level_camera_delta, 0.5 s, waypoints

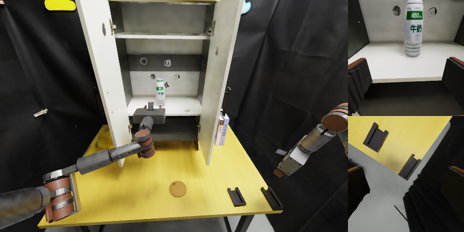R 455 502 435, -1 96 27, 78 -16 61, 72. L -113 376 731, 1 11 99, 100 0 -1, 72. Base. Camera 772, 0 50 86, 100 0 0

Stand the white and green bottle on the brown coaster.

R500500500500500500500 L500500500 B525495500
